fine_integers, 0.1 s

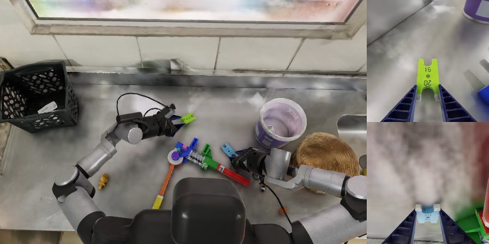R 366 -193 13, 36 30 -88, -64 77 0, 36. L 511 35 43, 43 -76 -48, -85 -52 5, 36. Camera 7 32 1181, 40 0 -92, 3 -100 1
36611,-19297,1308,-9092,25138,2315,3586,51063,3550,4300,20371,-11090,11655,3563

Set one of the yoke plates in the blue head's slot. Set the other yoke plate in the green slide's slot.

36787,-19206,2643,-8982,25178,2296,0,50373,2828,7845,20752,-10104,10583,0
